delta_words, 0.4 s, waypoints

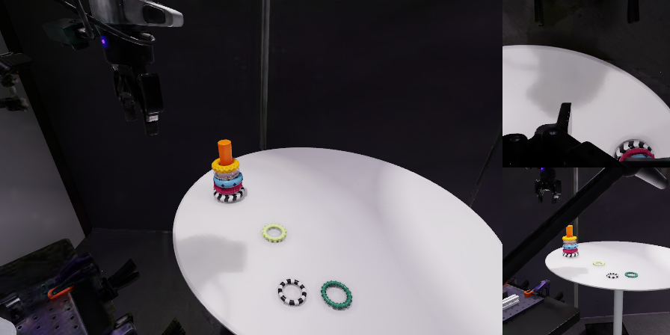R -208 168 463, -5 100 -2, -68 -2 73, 88. Camera 501, 0 48 88, 100 1 0

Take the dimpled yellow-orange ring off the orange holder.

R right 40 down 5 away 30 tipaway 8 cw 2 tipleft 5 close 44
